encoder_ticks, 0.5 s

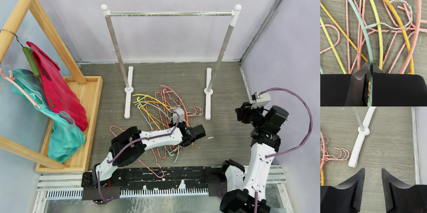R joints -33 48 43 -26 -34 -18, 269 -372 209, 90 9 -43, 9 -100 -1, 34. L joints -71 123 93 -51 -46 -79, 238 -71 48, 71 14 -69, 20 -98 1, 6. Camera -86 28 947, 46 -2 -89, -3 -100 1
1674,2591,2539,1751,1659,1846,34,1239,3447,3103,1471,1520,1152,6

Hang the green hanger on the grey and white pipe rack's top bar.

1674,2591,2539,1751,1659,1846,33,1238,3413,3247,1299,1519,1159,0
